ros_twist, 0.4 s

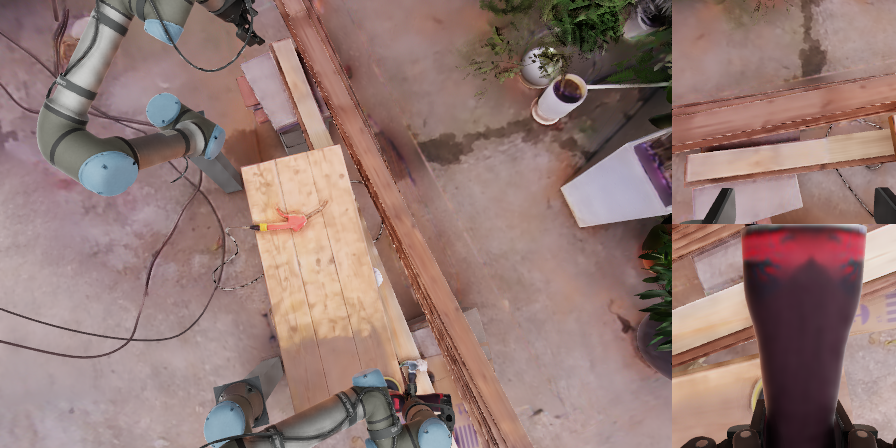R 535 -581 858, -2 0 -100, -23 -97 0, 42. L 373 562 1112, 47 0 -88, 1 -100 0, 87. Camera 405 -209 2148, 4 16 -99, 97 -24 0

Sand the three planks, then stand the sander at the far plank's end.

right_twist: {linear: {x: 0.001, y: -0.001, z: 0.001}, angular: {x: 0.03, y: 0.00, z: 0.00}}
right_gripper: {position: 0.088}
left_twist: {linear: {x: 0.000, y: 0.000, z: 0.000}, angular: {x: 0.00, y: 0.00, z: 0.00}}
left_gripper: {position: 0.087}
